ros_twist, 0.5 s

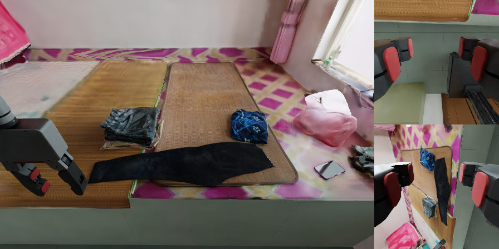R 258 -494 505, 77 3 -63, -64 2 -77, 106. L 464 426 246, 2 -1 -100, -1 -100 1, 106. Base. Head 0 39. Camera 133 0 796, 78 0 -63, 1 -100 0

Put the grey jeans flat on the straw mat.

right_twist: {linear: {x: 0.000, y: 0.000, z: 0.000}, angular: {x: 0.00, y: 0.00, z: 0.00}}
right_gripper: {position: 0.106}
left_twist: {linear: {x: 0.000, y: 0.000, z: 0.000}, angular: {x: 0.00, y: 0.00, z: 0.00}}
left_gripper: {position: 0.106}
cmd_vel: {linear: {x: 0.041, y: 0.024}, angular: {z: 0.000}}
head: {pan: 0.00, tilt: 0.00}
